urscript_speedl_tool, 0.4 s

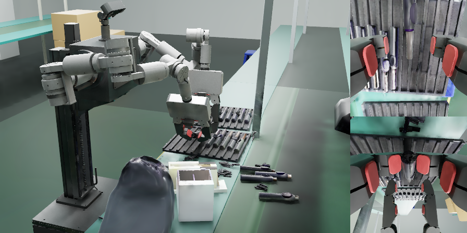R 95 760 1790, 15 84 53, -95 -1 30, 3. L 130 758 1911, -5 98 -17, -94 1 34, 106. Camera 852, 0 34 94, 100 0 0

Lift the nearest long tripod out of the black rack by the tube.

speedl(in_tool([-0.005, 0.002, -0.005, 0.00, 0.00, 0.00]), a=5) # right
rq_move(255) # right
speedl(in_tool([-0.002, 0.001, 0.009, 0.00, 0.05, -0.01]), a=5) # left
rq_move(0) # left
